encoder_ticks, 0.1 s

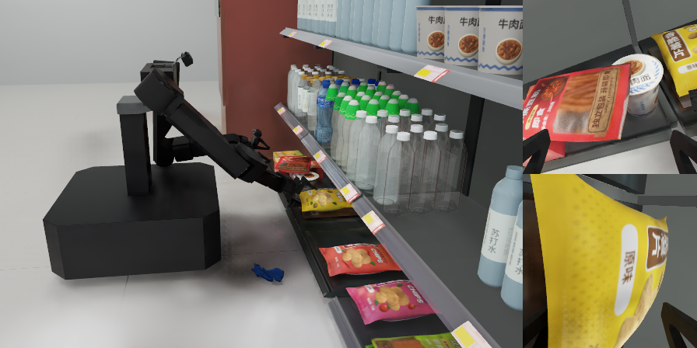R joints -44 -4 84 -34 18 -7 35, 590 37 83, 87 8 -49, 49 7 87, 83. L joints -5 -12 -4 105 -7 -3 -32, 435 235 218, 92 1 -38, -12 -94 -33, 99. Camera 142 -1757 858, 12 93 -34, 99 -13 0
1544,2004,3007,1658,2251,1966,2444,83,1990,1912,2000,3248,1967,2009,1681,99

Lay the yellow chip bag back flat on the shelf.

1544,1993,3001,1673,2244,1964,2443,83,1990,1912,2000,3248,1967,2009,1681,99
